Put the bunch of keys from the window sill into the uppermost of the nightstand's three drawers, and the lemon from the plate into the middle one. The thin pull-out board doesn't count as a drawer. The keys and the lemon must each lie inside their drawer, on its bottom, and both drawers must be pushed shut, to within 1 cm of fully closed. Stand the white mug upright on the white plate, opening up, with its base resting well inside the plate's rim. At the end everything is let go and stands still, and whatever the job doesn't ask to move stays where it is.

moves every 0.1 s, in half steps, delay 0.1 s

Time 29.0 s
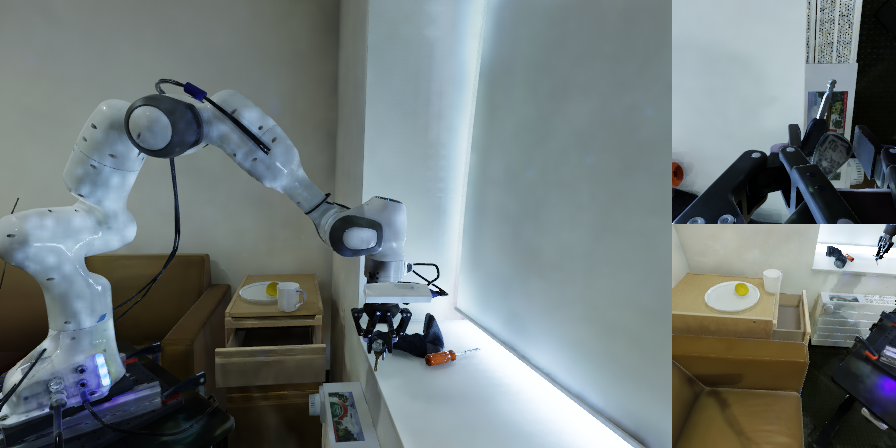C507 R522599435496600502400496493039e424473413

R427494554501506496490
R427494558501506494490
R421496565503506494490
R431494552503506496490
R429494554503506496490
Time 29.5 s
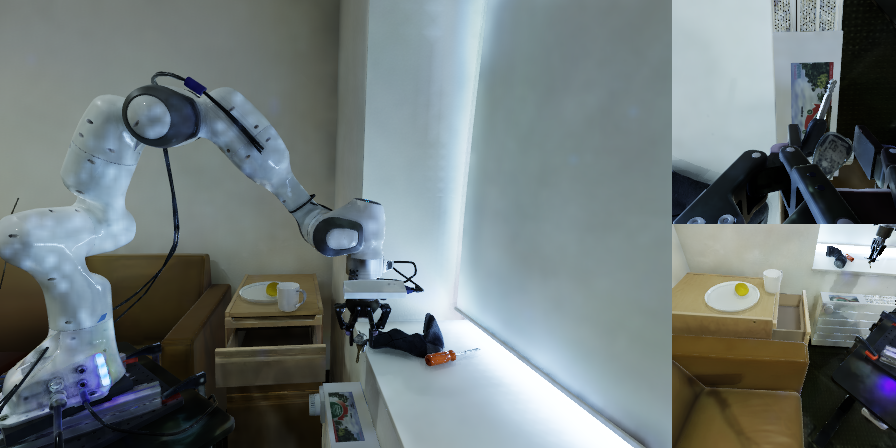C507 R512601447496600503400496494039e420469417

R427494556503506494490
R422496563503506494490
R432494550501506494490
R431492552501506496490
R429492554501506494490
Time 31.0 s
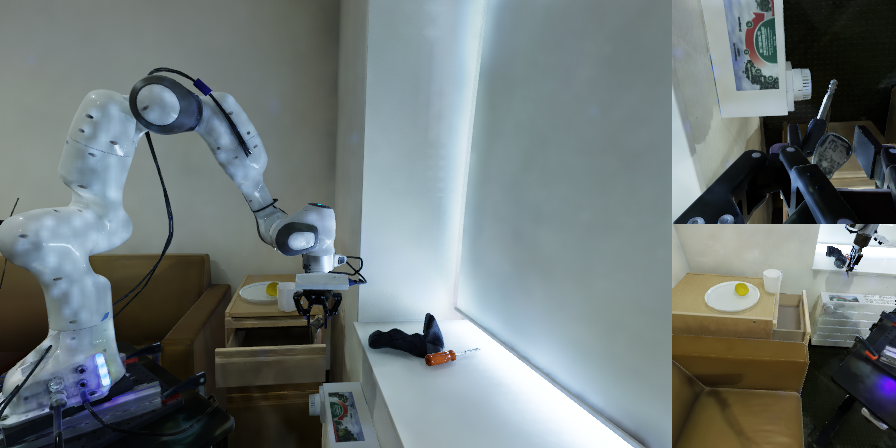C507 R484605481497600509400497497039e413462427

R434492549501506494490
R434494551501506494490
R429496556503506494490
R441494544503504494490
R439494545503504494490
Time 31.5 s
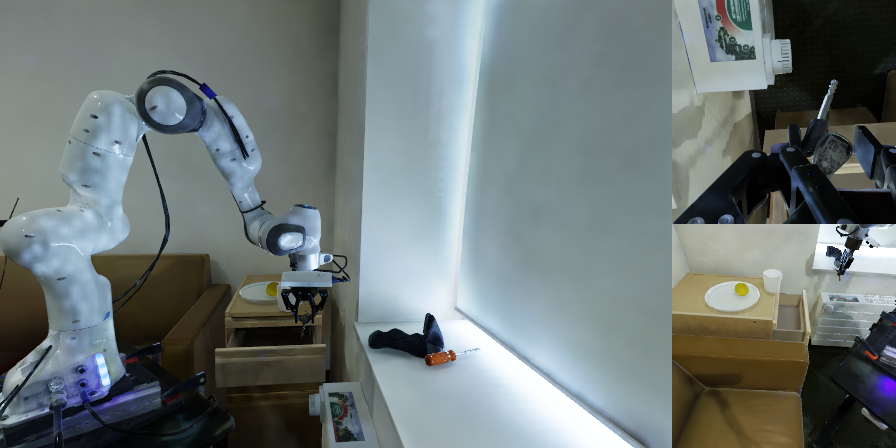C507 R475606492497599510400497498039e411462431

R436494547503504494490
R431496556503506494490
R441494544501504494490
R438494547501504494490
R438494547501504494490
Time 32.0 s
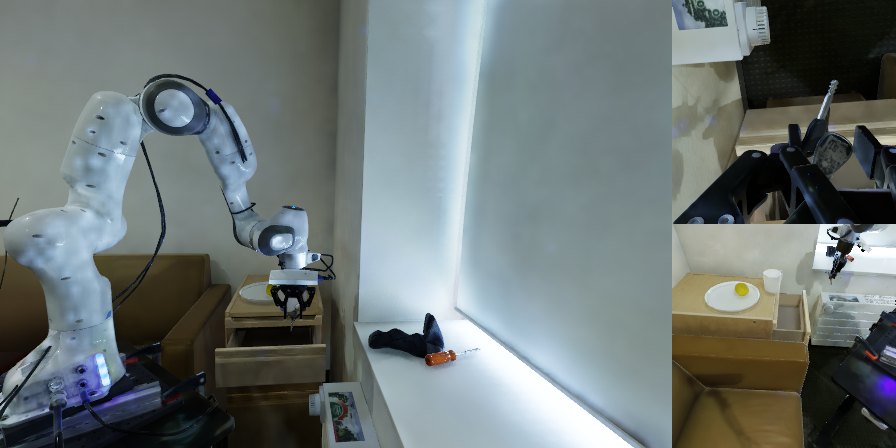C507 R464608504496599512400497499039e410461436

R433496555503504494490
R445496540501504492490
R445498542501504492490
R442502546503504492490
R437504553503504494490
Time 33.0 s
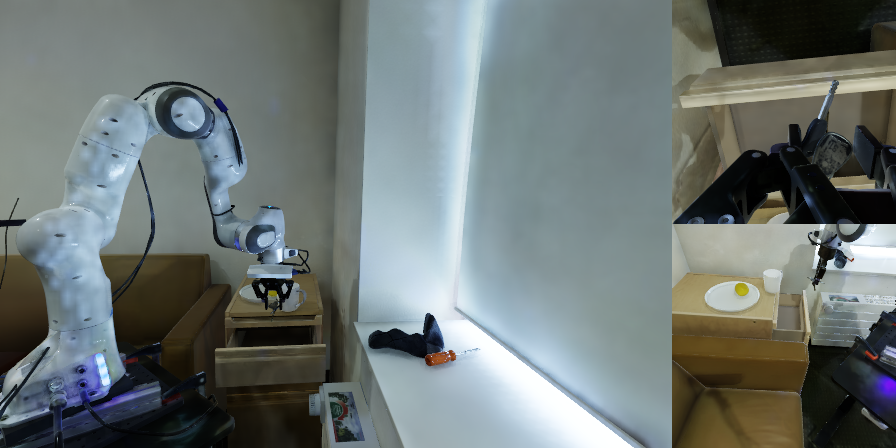C507 R446609524498599514400498501039e406462447

R450518549505502497490
R453526554505504497490
R450534561507504497490
R460528553507504497490
R465544547507502497490
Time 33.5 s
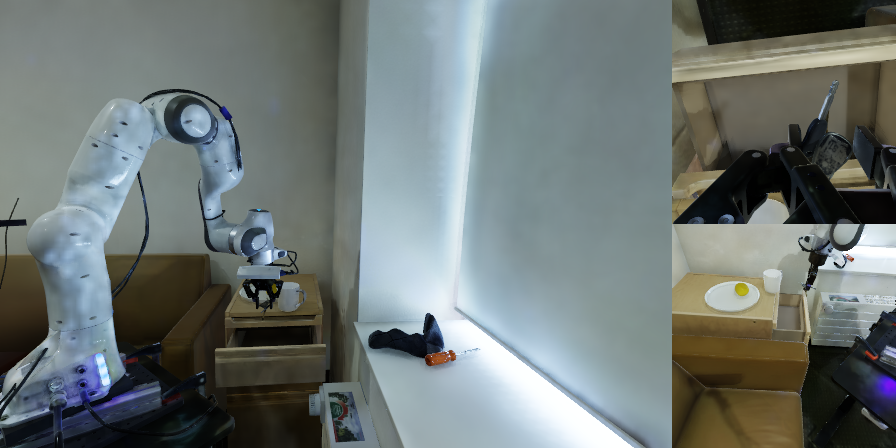C507 R435613535499599515400499502039e405465455

R472560540505502497490
R472576540505502497490
R477564533
R482572528
R489578523506502499490
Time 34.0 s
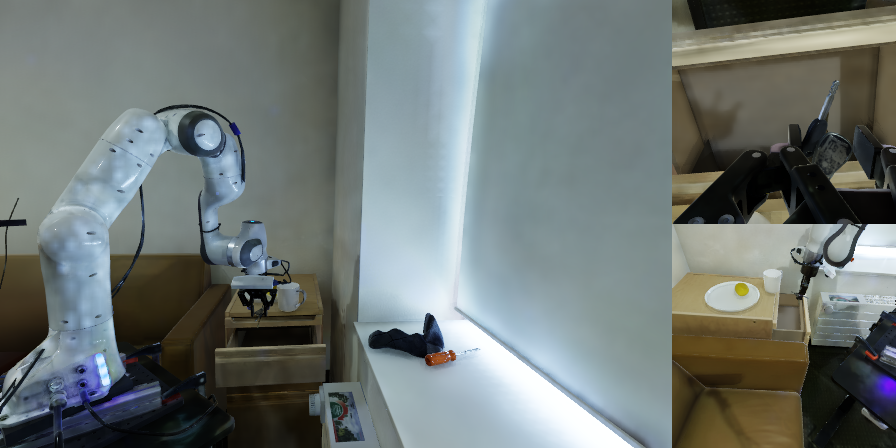C507 R430623540500599516400500503039e406471464

R493590519506504499490
R491574517506502499490
R489578519
R489582521506502499490
R491588521506502499490
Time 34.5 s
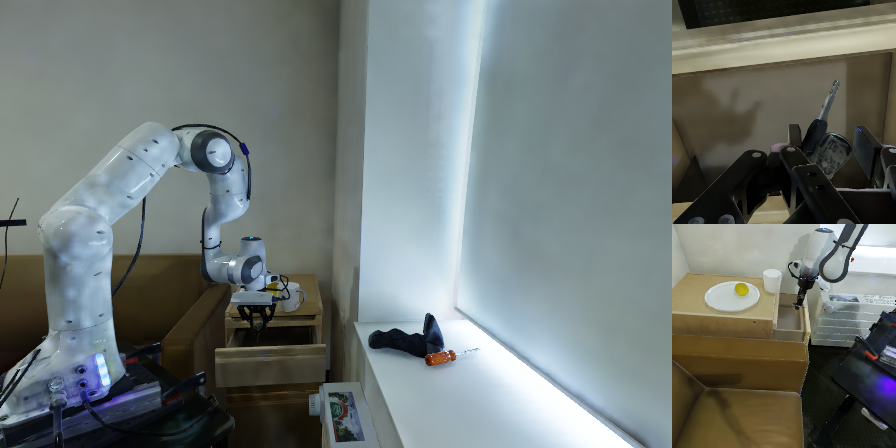C507 R429638542500599516400500503039e409483474

R491572519
R491576521
R493582521
R494586523
R493574521
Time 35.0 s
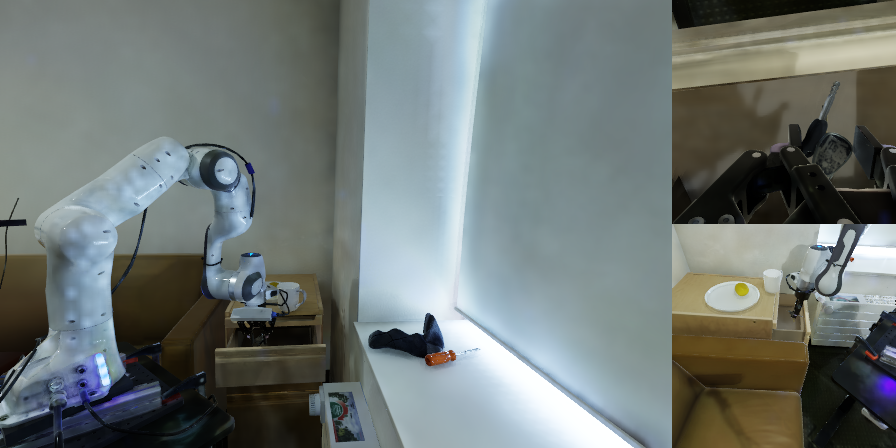C507 R428653544501599517400500503039e410494481

R493568521
R493558519506502501490
R495548519506504501490
R495542517506504501490
R494534515
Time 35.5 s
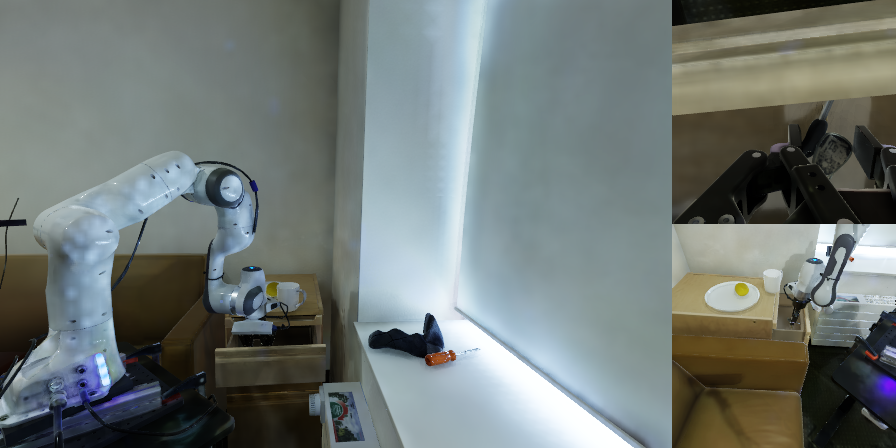C507 R428664546500599517400500503039e411505485

R494528513
R492524511
R492522511
R493520509
R493520509
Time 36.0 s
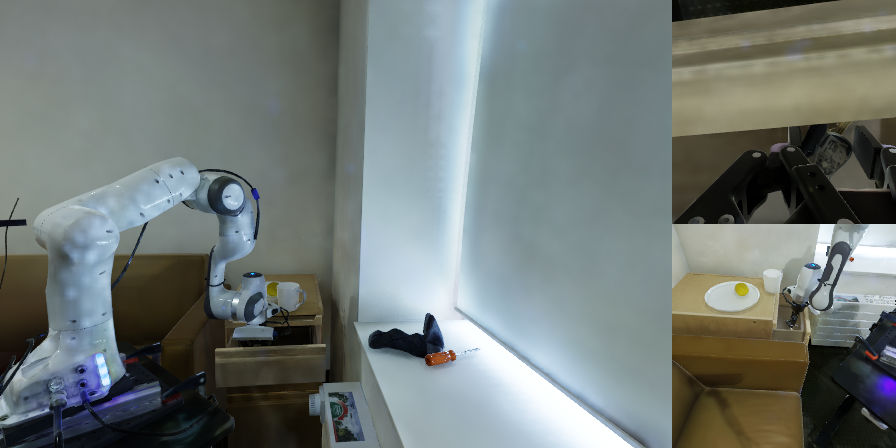C507 R428669547500599517400500503039e412510486

R491514509
R491510507
R491504507
R493500505504504501540
R493498505504504501540
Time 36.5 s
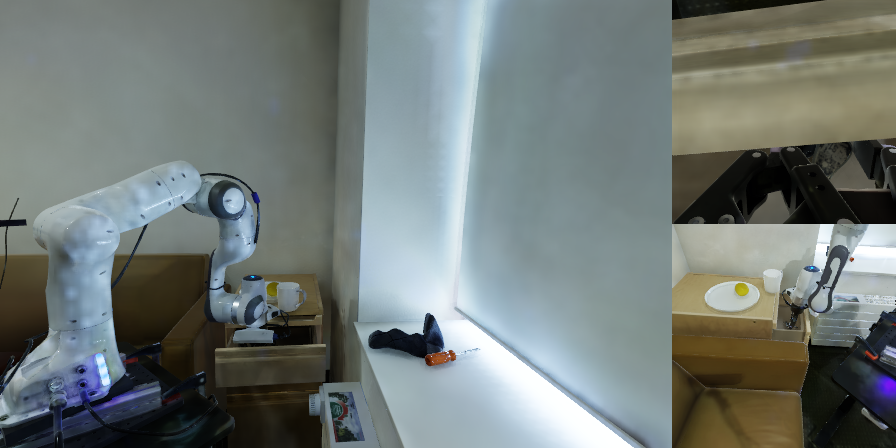C507 R428671547500599517400500503039e411512487

R491498505504504501540
R491498503502504500536
R492500499502502500527
R494500497500502500519
R497500495500500500510
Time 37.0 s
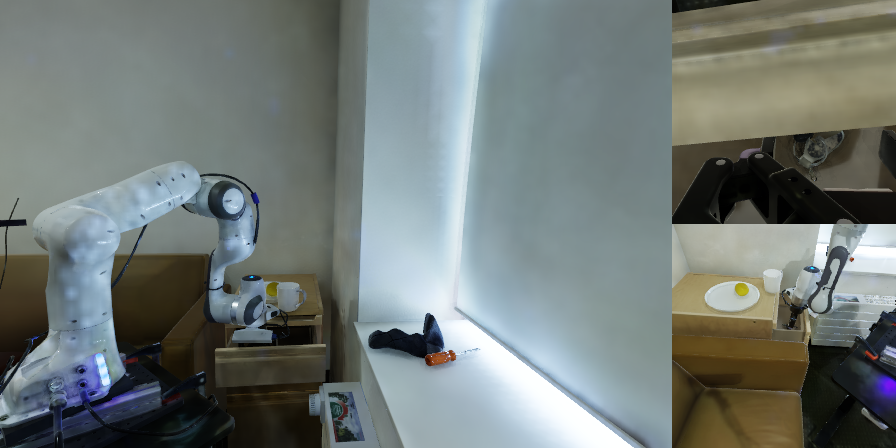C507 R428671549501598519400500504076e411512487

R499498494
R499498496
R499498496
R499498496
R498496498
R498496498
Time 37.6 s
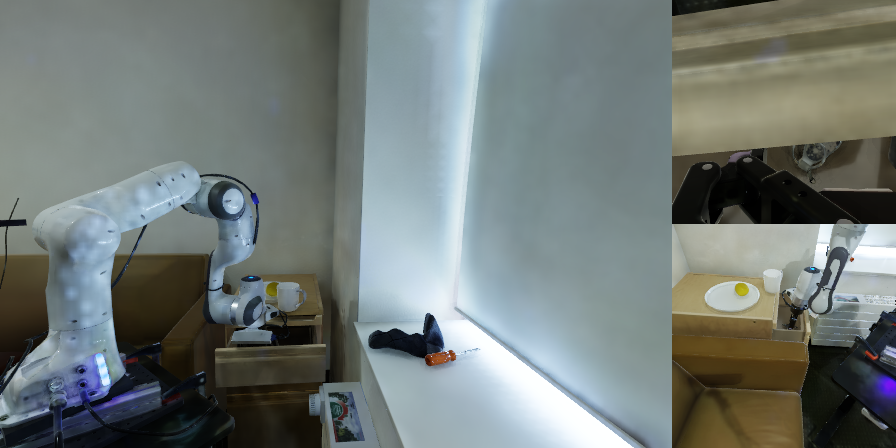C507 R427671548501598519400500504083e411512488

hold
R500496500
R500496500
R500496500
R500496500
R500496500
R500496500
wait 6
R491454491
R483408481
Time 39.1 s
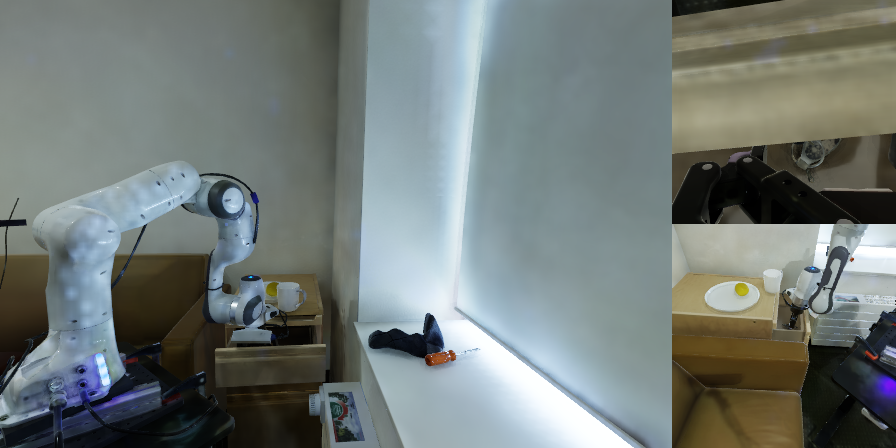C507 R427670548501598519400500504083e410510487

R474366472
R467338467
R462334446
R457340425
R462386401493498503500
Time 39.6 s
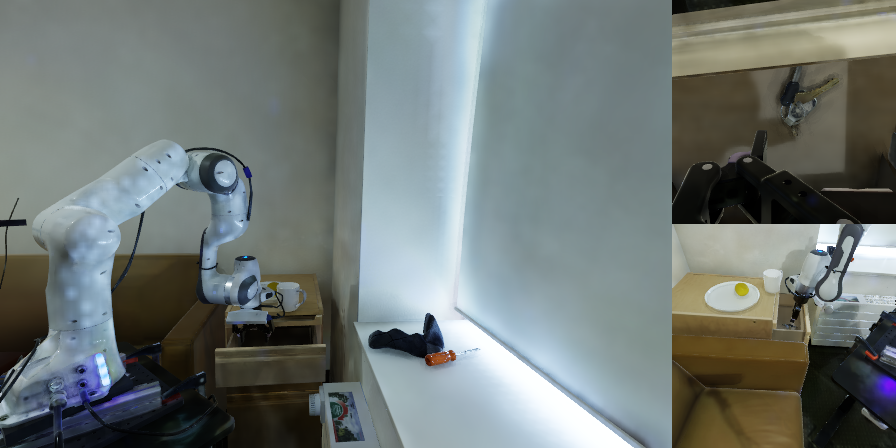C507 R424649545502598520400501503083e407492482

R468430390491494503500
R475466385490492502500
R485486413491492503500
R490502422494490501500
R495510426496488501500
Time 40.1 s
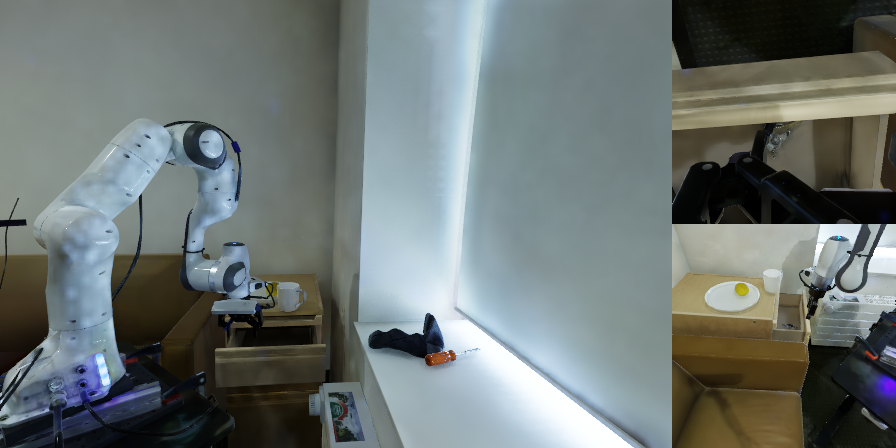C507 R418638525500599514400499500083e403477473

R496516419496486499500
R499512439498488500500
R501536466500490500500
R501560490502494498500
R503586505504494499500
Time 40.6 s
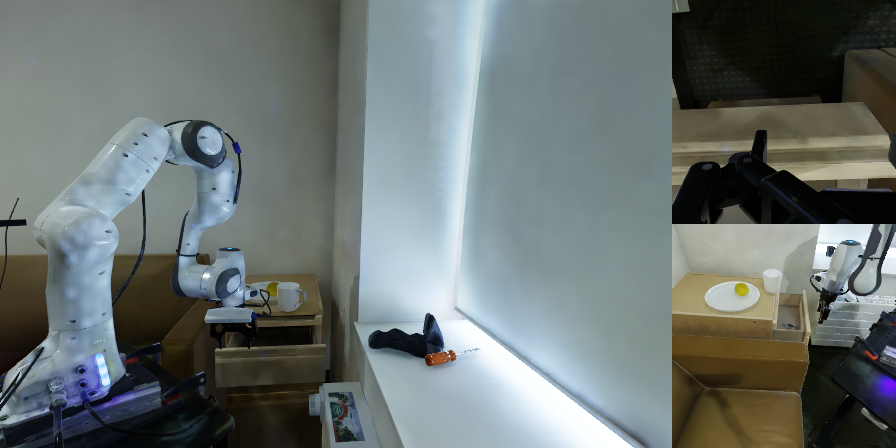C507 R416642512498599510400499496083e404478474

R502582510504496499500
R504580543508496499500
R507572576512498500500
R510560584514498498500
R505548600516498500500
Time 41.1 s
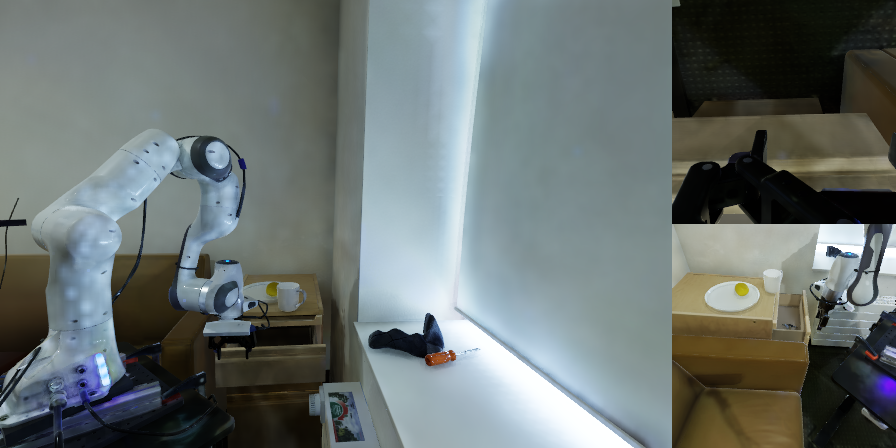C507 R415651515498599514400499494083e406486480

R500538609520500501500
R498530605518500501500
R498526609520502503500
R495522625524502504500
R496520623524502504500
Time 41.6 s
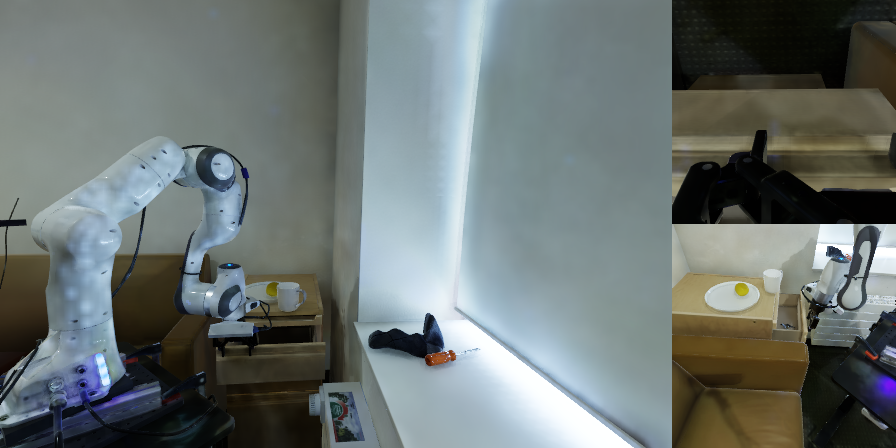C507 R414654528498598520400499492083e406492483

R494520631526504504500
R494520635528504504500
R495522625526504504500
R496522619523504506500
R497520613519506505500
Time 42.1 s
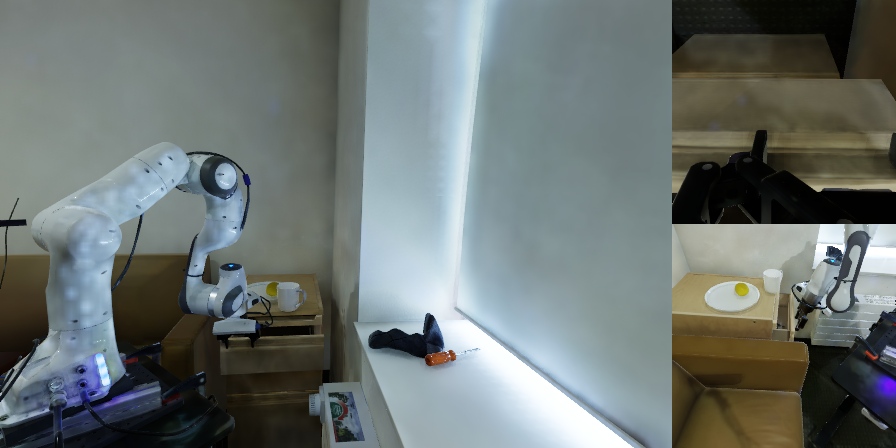C507 R412654544497595530400499491083e407497485

R499520601516506504500e507556519
R500518593512506504500
R499518585510506503500
R500518579508504503500
R499516577506504503500
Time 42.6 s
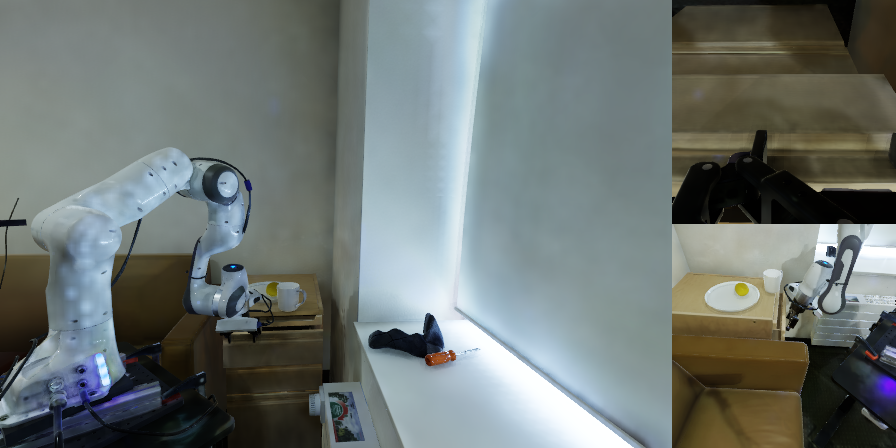C507 R411655554496594535400499492083e407501487

R499516577504504503500
R499516577
R499516577504504503500
R499516577506504503500
R499516577506504503500
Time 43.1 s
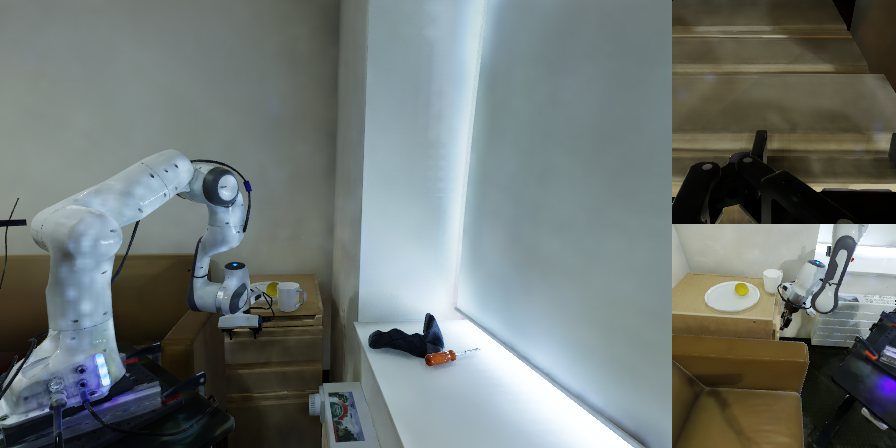C507 R410655561496594535400499492083e406502488

R500516565506504501500
R500516553504504501500
R501514547506506501500
R501514547506506501500
R501514547506506501500
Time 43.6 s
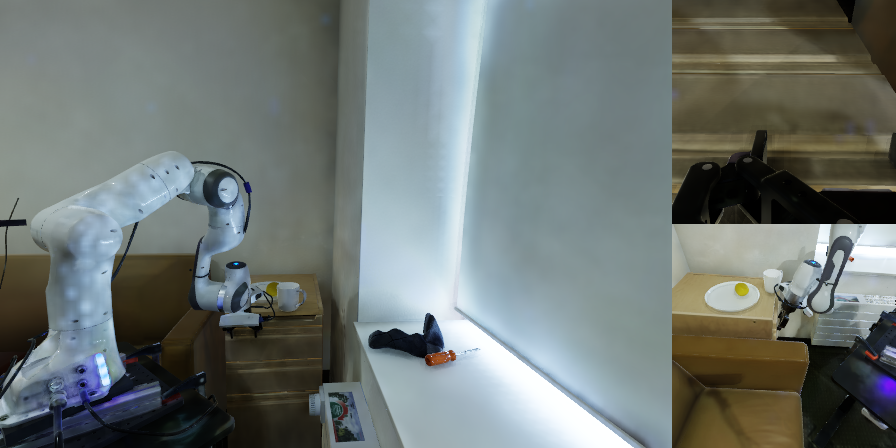C507 R410655563496594534400499491083e406503489

R501514547506506501500
R499514532506506501500
R498514516506506501500
R496514499506506501500
R494512485506504501500
R492512472504504503500
R493512467
R495510469
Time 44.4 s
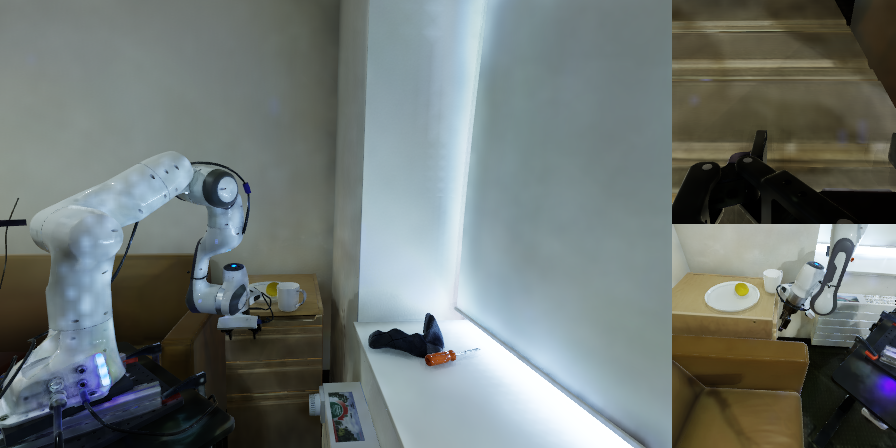C507 R409656561496593536400499492083e405503489

R497506479
R498502486
R498500488
R498500488
R498498486
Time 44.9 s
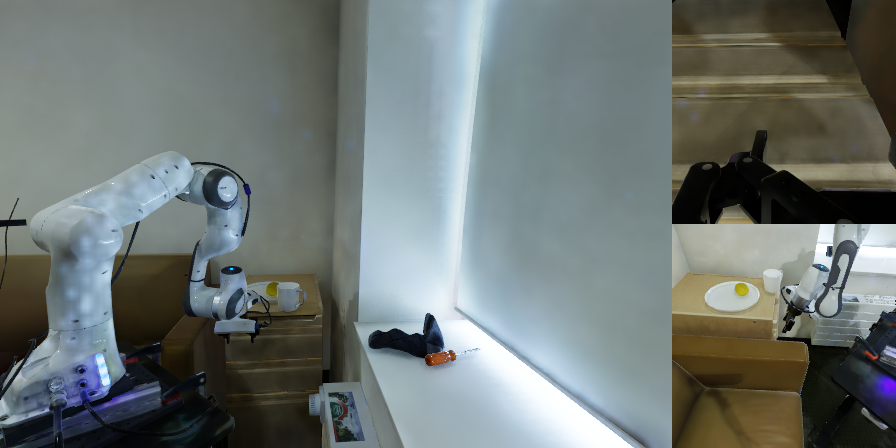C507 R408657556496593536400498493083e406503489

R498498484
R500496488
R499496494
R500496500
R500496502
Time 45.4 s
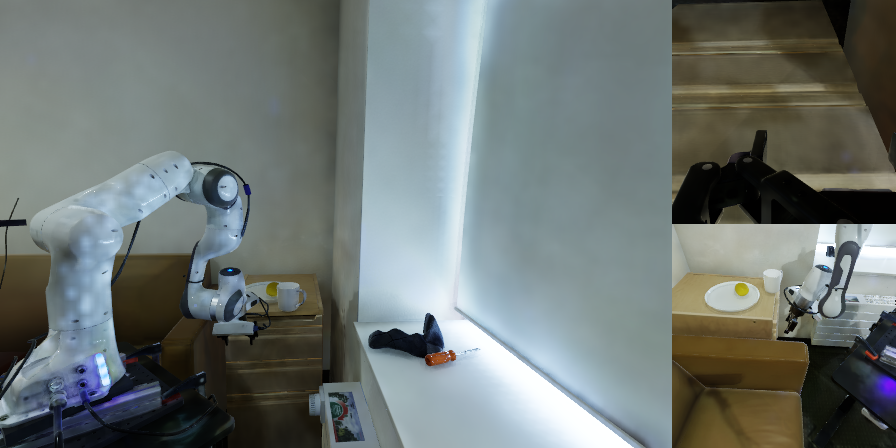C507 R408657553496593536400498494083e406503489

R499496504
R499496504
R499498504
hold
hold
hold
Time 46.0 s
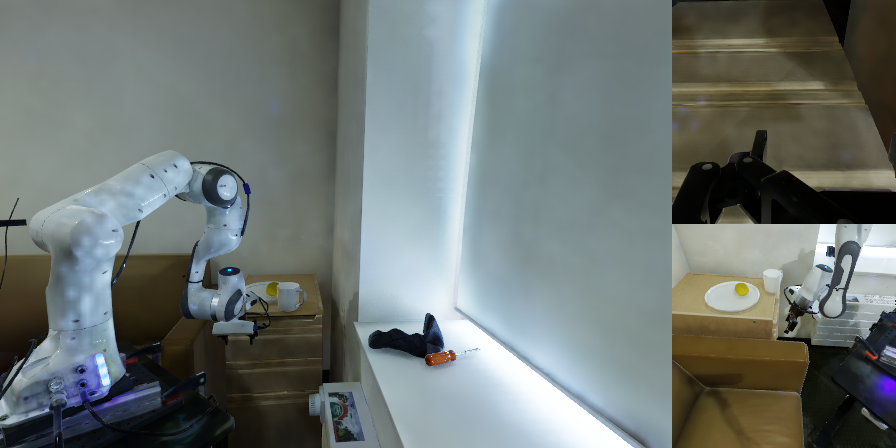C507 R408657553496593536400498493083e405503489

hold
hold
R500512502e495512507
R493540503500506500500e482538524
R487578506500512500500e461576543
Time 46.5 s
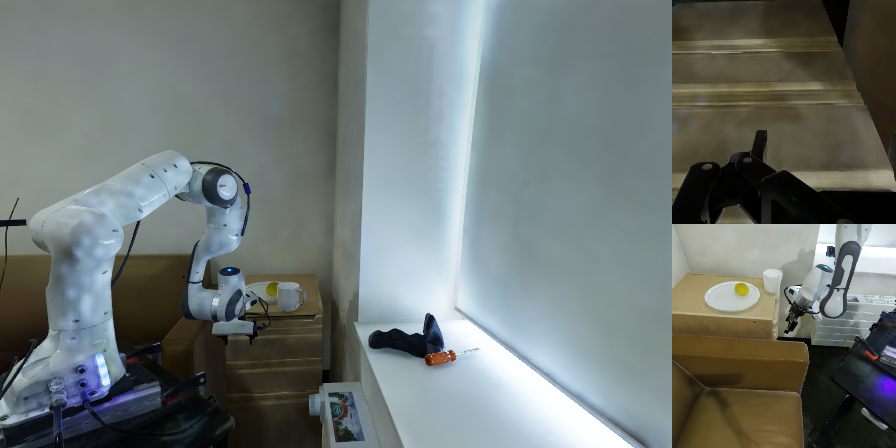C507 R408657553496593536400498494083e403505491

R476622509500516500500e438620561
R466658509502516498500e417660570
R458674508504512499500e401684566
R457672506507506497500e397688551
R461650506507500497500e408670533
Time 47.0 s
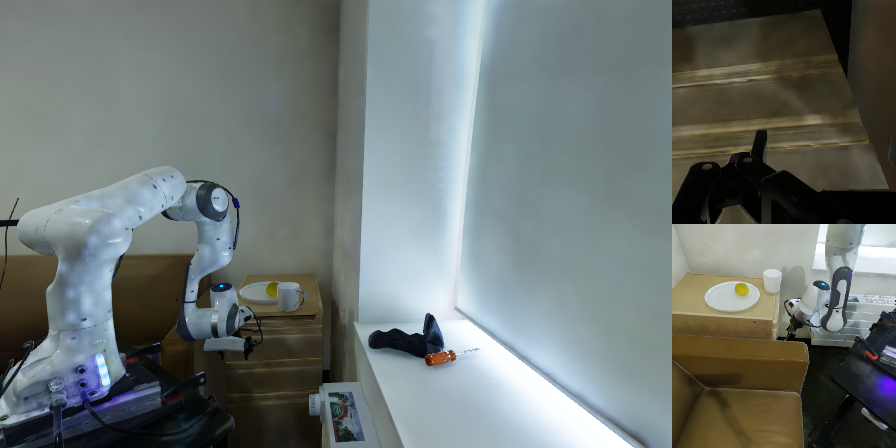C507 R402676551500594535400498505083e392520499

R472614508506498499500e435634514
R486576510506496499500e465592503
R498546512
R505528509
R505522505
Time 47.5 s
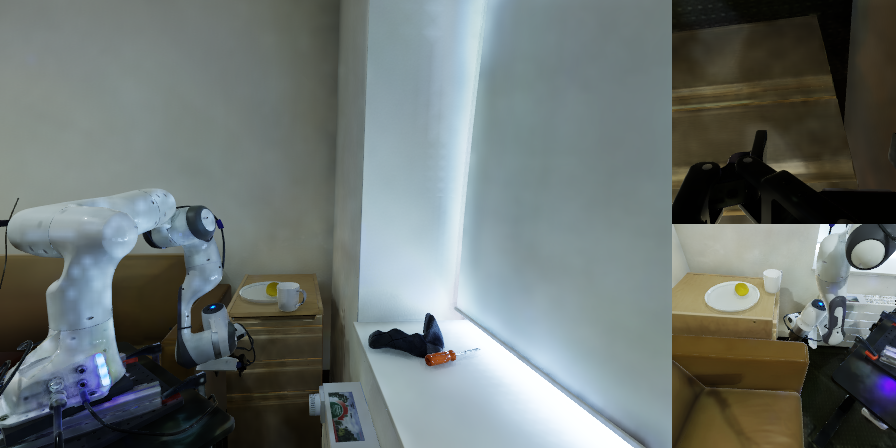C507 R398688552501593537400500503083e381535502

R502520500
R500522498
R499522496
R500518498
R500510498
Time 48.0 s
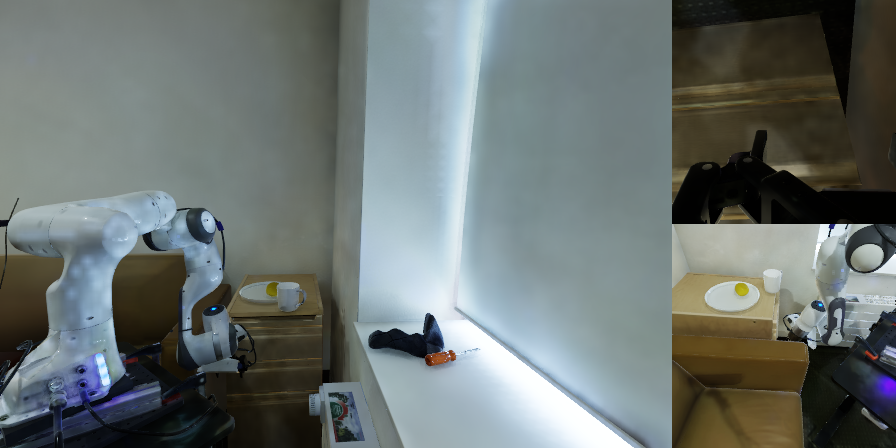C507 R398690552501593537400500503083e381537502

R502504500
hold
R500496502
R498496502
R496496501
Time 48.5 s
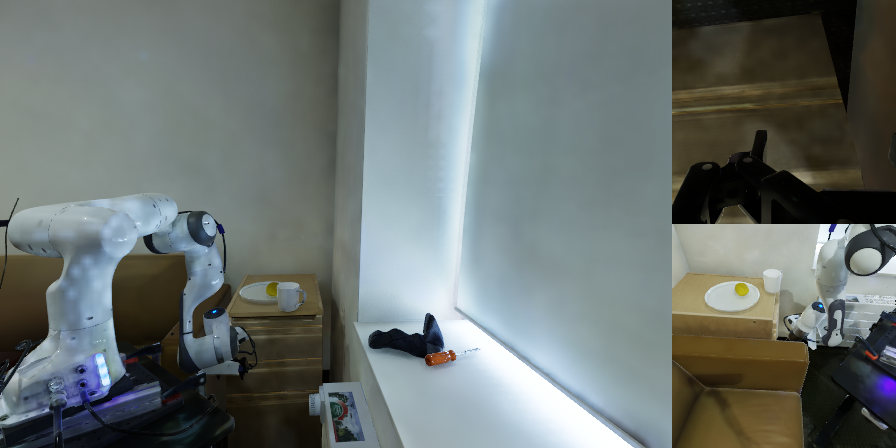C507 R399691552501592538400500503083e382539502

R496496499
R498496500
R500496498
R500496498
R500496498
R500496498
R500496498
R500496498
R501498496
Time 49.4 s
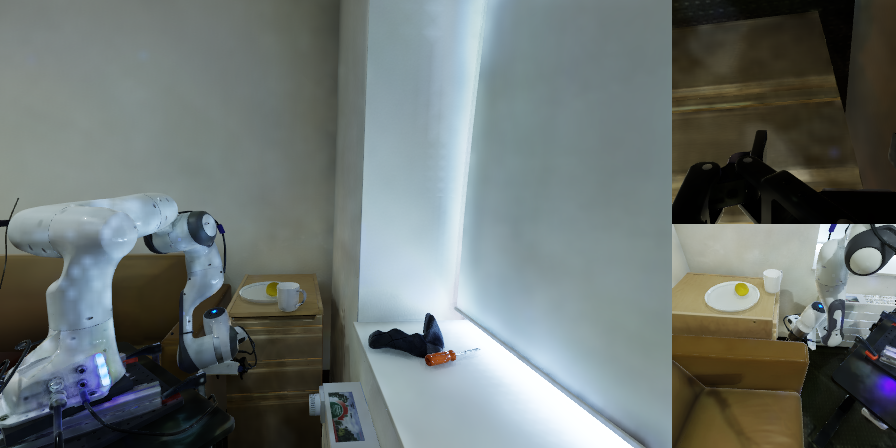C507 R399691552500592539400499503083e382539502

R501498496
R501500494
R499500494
R501500494
hold
hold
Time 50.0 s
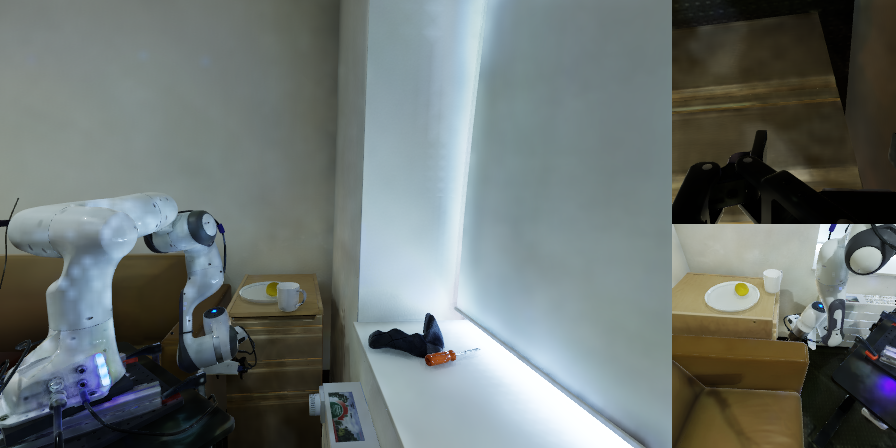C507 R399691552500592538400499503083e382539502

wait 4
R498502516502500500500
R497506534506500501500
R497508548510500501500
R499512561512500502500
R500514557510500501500e526530488
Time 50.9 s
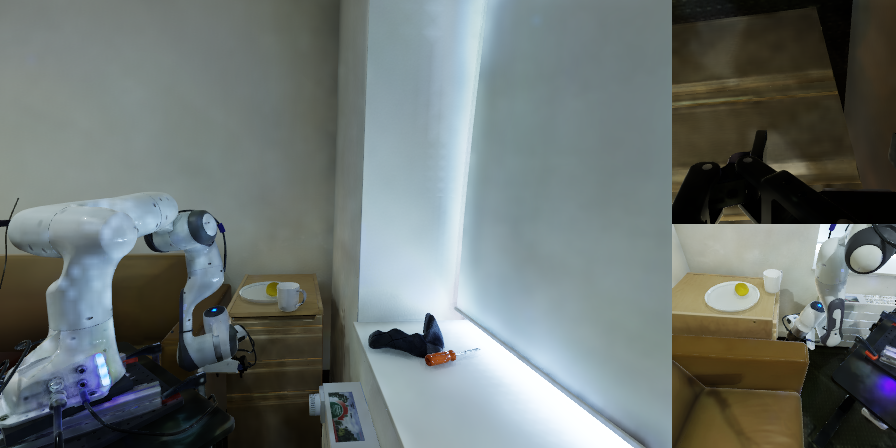C507 R398690556500592540400498503083e383538501

R501518549508500499500e528530488
R502518541506500499500
R505518537506502499500
R505516535
R505518535
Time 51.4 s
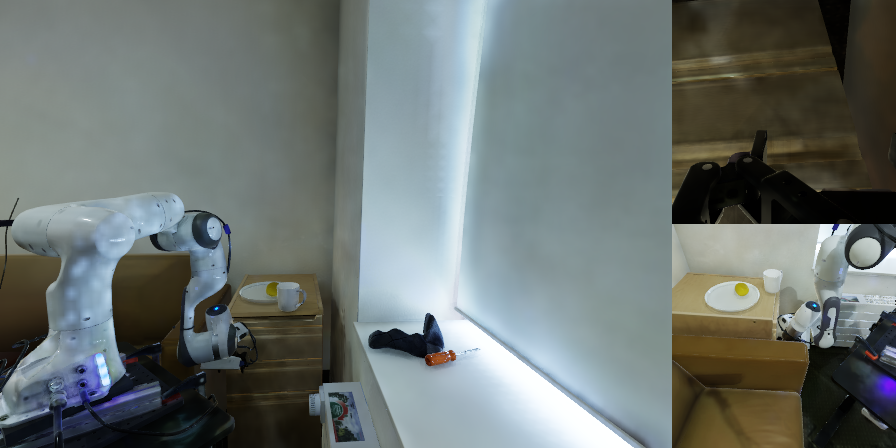C507 R397690562499591542400498502083e387539500

R505518535
R503520535
R512520528
R520518527507502497500
R526516528507500497500
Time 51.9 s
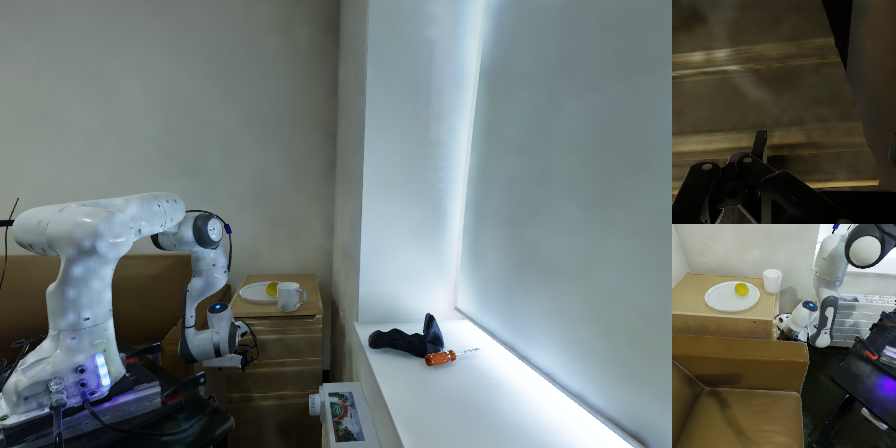C507 R398690564499591540400498503083e387539500

R530514529507500495500e518530489
R532514529507500495500
R534512529509502495500
R536510530509502495500
R544510531509502493500
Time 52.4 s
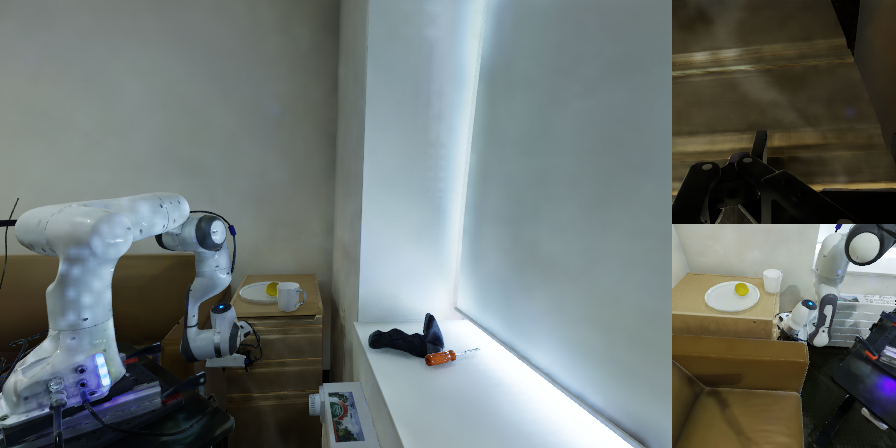C507 R400690564500592540400499502083e391539499

R552510532509502493500
R560508533509502491500
R570508535508502489500
R577508536508502489500
R578508520506502489500
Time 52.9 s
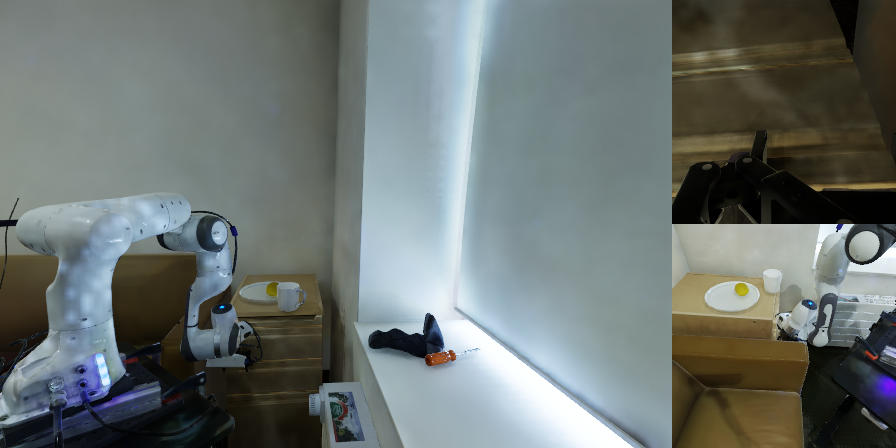C507 R400690564499592540400498502083e392539499

R580508506504504488500
R582506490502504486500
R583506476500504486500
R586506454494504485500e513496496
R589506433488504484500e512484498
R591504405480506485500
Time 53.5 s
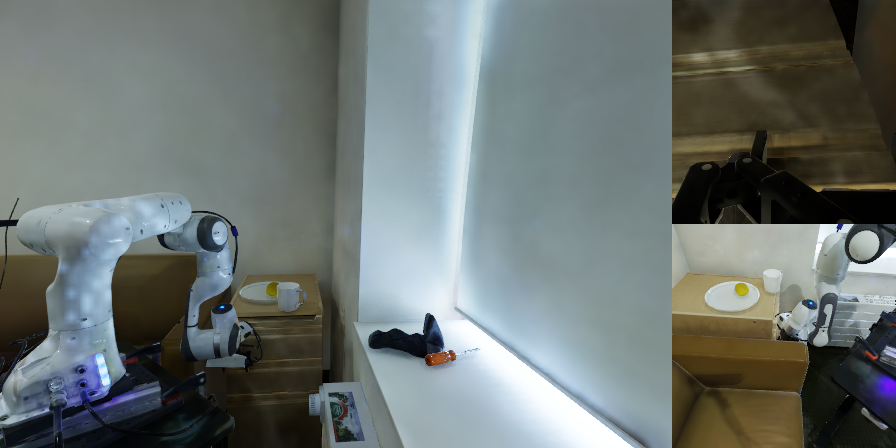C507 R401691563499592540400499501083e392539498

R592502384472508486500
R595502369464510484500
R596500361460512484500
R592500388468510483500
R593498391468510483500
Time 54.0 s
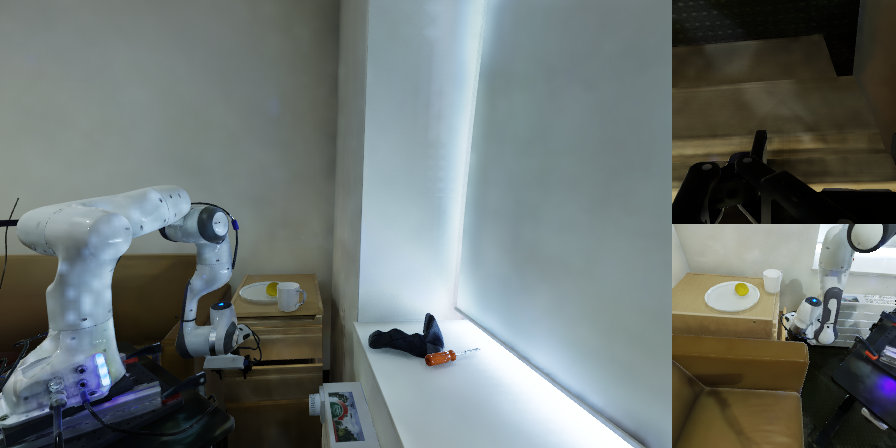C507 R402691549500596527400500500083e393532499

R593498393468510481500
R590498412474510482500
R590496414474510482500
R589496420476510482500
R588496424478510483500
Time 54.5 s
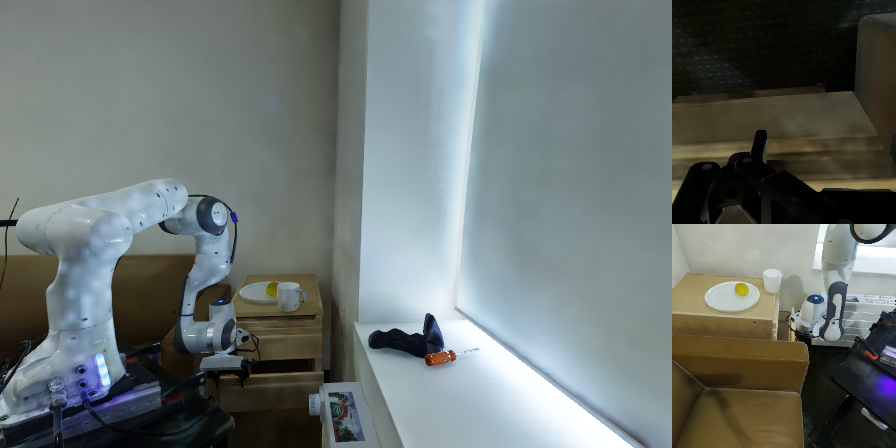C507 R404690534502599511400502501083e392526499

R587496434480510483500
R588496442486510484500
R586496450490508484500
R585496456493508483500
R585496462494508483500
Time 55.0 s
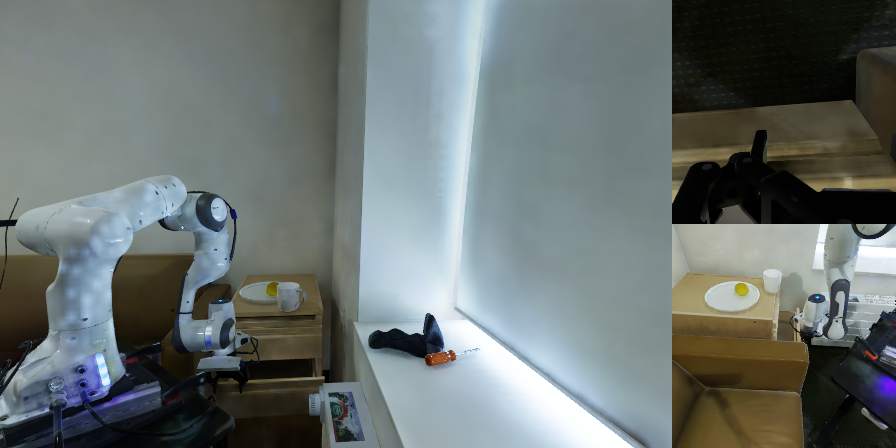C507 R405690525503600503400503501083e392523499

R584496466496508483500
R584498468496508483500
R583498470498508484500
R584498476498506484500
R584498482500506484500
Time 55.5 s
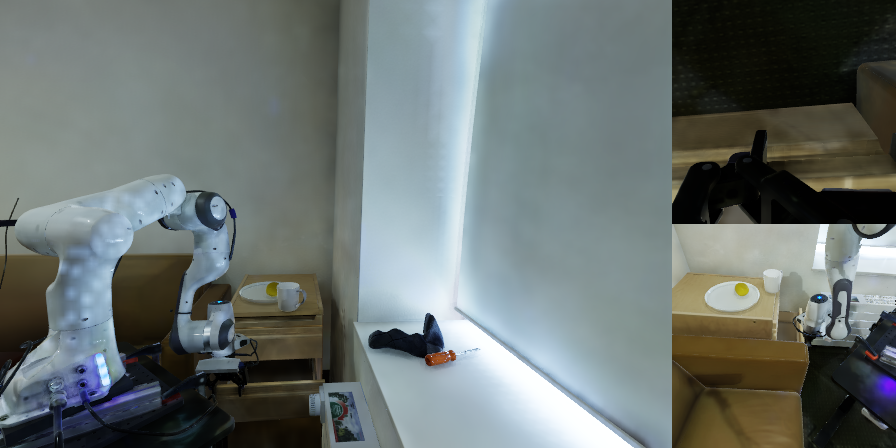C507 R405690521503600501400503502083e392523499

R583498488500506484500
R582498492502506484500
R582498492502506484500
R582498494502506484500
R582498494502506484500
R582498494502506484500
R581498496502506484500
R552496488500506488500
R523494481499506494500
R494492475496506497500
R489492476496506497500
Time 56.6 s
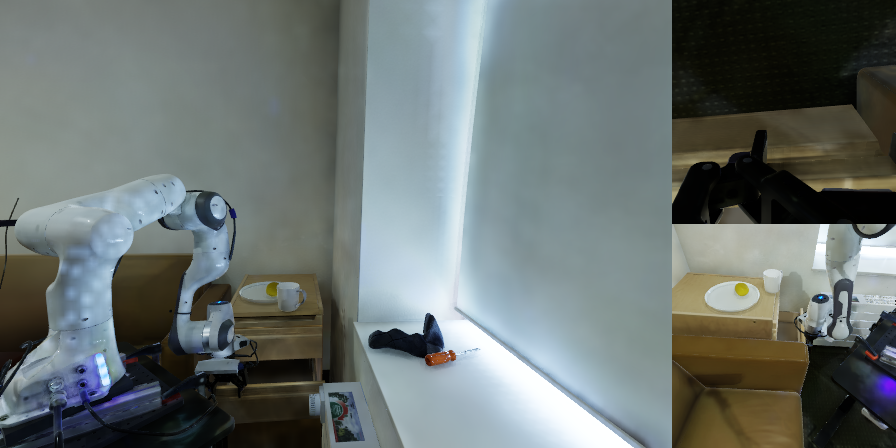C507 R405690519503600500400503502083e392522499

R484448485498506498500
R485406494
R493364503502506498500
R503336509503506496500
R511326524505508497500
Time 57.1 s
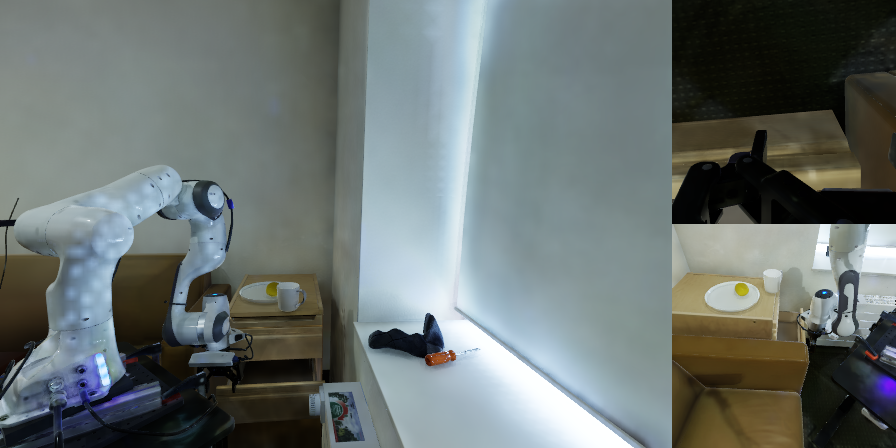C507 R402677517502600499400502502083e390509497

R515326535505508495500
R515330549507508495500
R516336557509510495500
R517342563511510496500
R518346565513512496500
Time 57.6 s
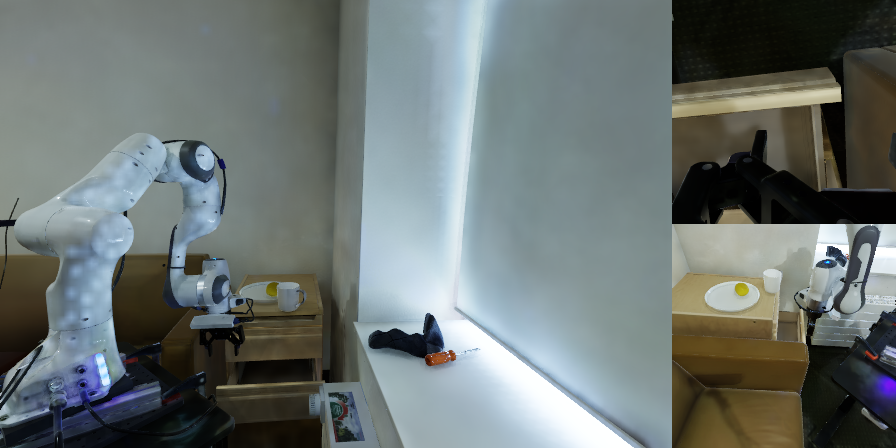C507 R403651525504600502400504504083e388485488

R518348565513512496500
R520348568512512498500
R521354578512514498500
R523358586514514498500
R529372603515514496500
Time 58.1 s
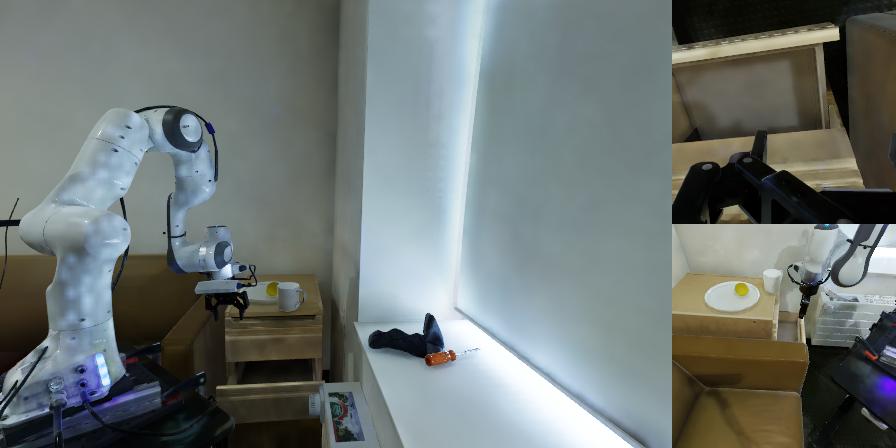C507 R405624537506599509400506507083e386467473

R533386618514514498500
R534416624512512500500
R534442624510512501500
R534462622510510503500
R528482597508510503500
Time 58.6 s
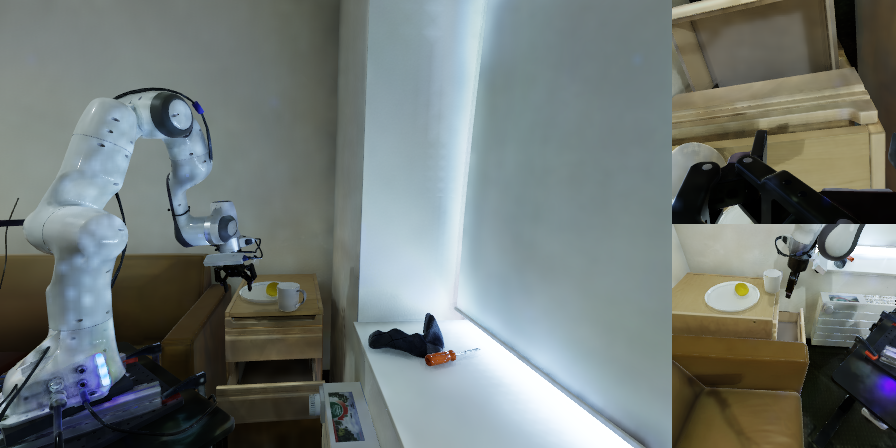C507 R410603555510598515401508511083e384461466

R527496603507510505500
R528506609507510505500
R532510624509508505500
R526512609507508505500
R527518613507508505500
